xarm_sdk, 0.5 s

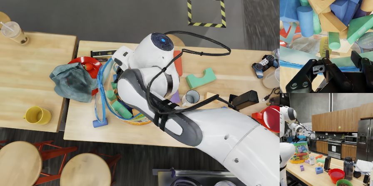R 493 505 268, -11 45 -89, -99 -14 5, 53. Camera 274 421 992, 26 -1 -97, -3 -100 0
arm.set_servo_cartesian([493.3, 505.0, 268.2, 176.8, 27.6, -83.6])
arm.set_gripper_position(508)

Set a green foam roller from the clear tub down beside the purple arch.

arm.set_servo_cartesian([494.9, 514.0, 258.7, 177.4, 28.0, -83.0])
arm.set_gripper_position(504)
